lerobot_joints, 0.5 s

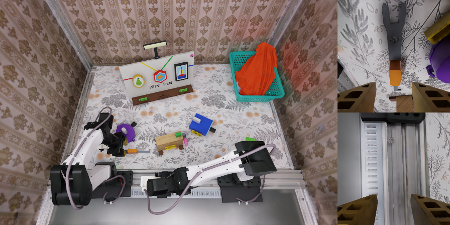R joints 99 97 59 -28 13 7, -35 78 72, 14 45 -88, 99 -2 15, 37. L joints -3 62 33 -61 18 -90, 134 249 57, -1 -32 -95, 100 0 -1, 39. Camera -165 4 949, 49 2 -87, 0 -100 -3
{"right_j1.pos": 99.3, "right_j2.pos": 96.6, "right_j3.pos": 59.5, "right_j4.pos": -27.7, "right_j5.pos": 12.9, "right_j6.pos": 7.2, "right_grip.pos": 40, "left_j1.pos": -2.8, "left_j2.pos": 61.5, "left_j3.pos": 32.5, "left_j4.pos": -61.3, "left_j5.pos": 18.4, "left_j6.pos": -89.6, "left_grip.pos": 42}

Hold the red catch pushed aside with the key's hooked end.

{"right_j1.pos": 99.3, "right_j2.pos": 96.6, "right_j3.pos": 59.5, "right_j4.pos": -27.7, "right_j5.pos": 12.9, "right_j6.pos": 7.2, "right_grip.pos": 41, "left_j1.pos": -3.2, "left_j2.pos": 61.4, "left_j3.pos": 32.5, "left_j4.pos": -60.8, "left_j5.pos": 19.4, "left_j6.pos": -90.5, "left_grip.pos": 43}
